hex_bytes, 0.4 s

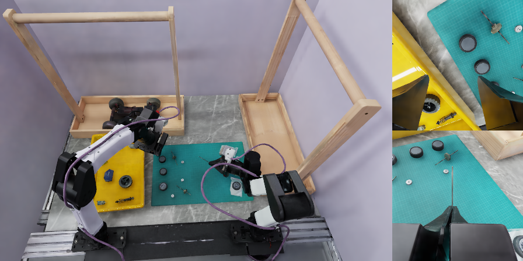R 75 889 436, -89 17 42, 41 -10 91, 1. L -187 863 484, 15 94 31, 92 -1 -40, 70. Camera 972, 1 82 57, 100 -1 0

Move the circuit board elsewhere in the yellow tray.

8068038018038047F8FFF6495CB7308577766BB2D7
